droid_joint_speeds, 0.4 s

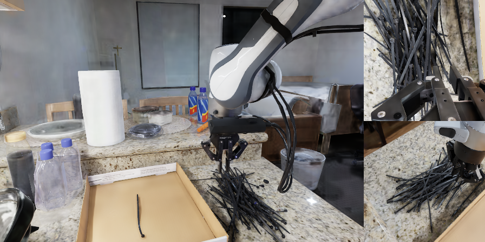R joints 7 -1 3 -139 -4 141 36, 489 75 118, 5 -4 -100, 39 92 -2, 18. Camera 12 449 417, 87 -43 -25, -45 -89 -2

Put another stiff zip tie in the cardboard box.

[-0.11, -0.04, -0.15, -0.21, -0.03, 0.20, -0.17, 0.80]
